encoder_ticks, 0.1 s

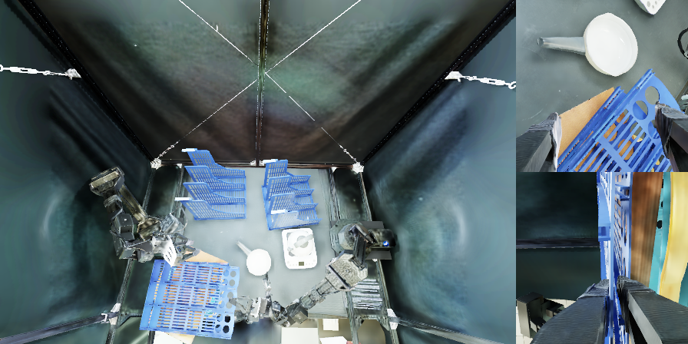R joints 41 39 -2 68 -66 42, -261 96 166, 28 96 2, 0 2 -100, 2. L joints -56 -41 32 44 80 -113, -84 233 304, 17 -72 -67, -61 -61 51, 52. Camera -185 17 1139, 44 -1 -90, 2 -100 2
2513,2490,2024,2826,1295,2531,2,1410,1586,2417,2549,2960,767,52

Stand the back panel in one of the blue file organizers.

2525,2455,2075,2785,1225,2572,0,1242,1669,2292,2668,3163,617,52
